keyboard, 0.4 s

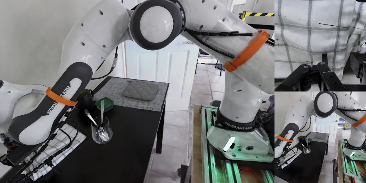R -427 518 370, -16 98 12, -50 3 -87, 37. Camera 552, -2 53 85, 100 3 0

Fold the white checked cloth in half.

> d1 r8 w1 i1 l1 x37
